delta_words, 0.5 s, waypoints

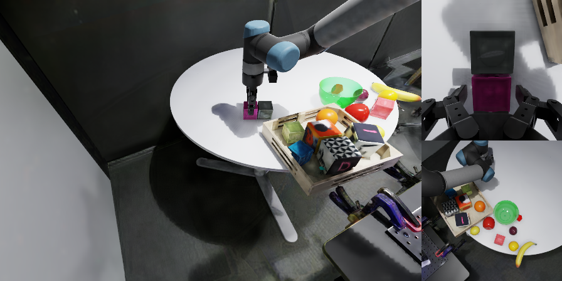R 119 501 670, 0 100 0, -10 0 -99, 75. Camera 548, -6 71 70, 100 8 0

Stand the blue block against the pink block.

R up 30 near 1 tipaway 0 close 1
